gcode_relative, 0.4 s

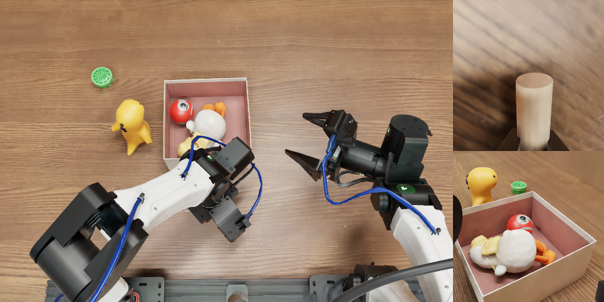R 285 -117 202, 46 84 -27, 88 -47 4, 77. L 186 53 18, -5 -3 -100, -65 76 1, 14. Camera 29 33 895, 31 -1 -95, -1 -100 1

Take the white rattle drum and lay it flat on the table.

T1 G91 G1 X0.0 Y-0.4 Z0.1 A0.1 B-0.1 C-0.2 S77.6
T2 G91 G1 X1.2 Y0.3 Z0.6 A0.6 B0.1 C0.2 S7.7
